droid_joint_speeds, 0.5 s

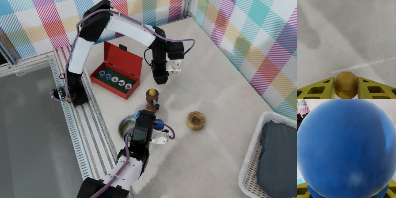R joints 48 72 20 22 -11 97, 209 -31 101, 44 75 -49, -42 -31 -85, 50. L joints -21 117 86 -54 1 -6, 372 164 34, 6 -4 -100, -25 -97 2, 22. Camera 46 -413 865, 23 50 -83, 91 -42 0

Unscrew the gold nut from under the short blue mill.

[0.00, 0.00, 0.00, 0.00, 0.00, 0.00, 0.59, 0.00, 0.01, 0.01, 0.00, 0.00, 0.01, 0.83]
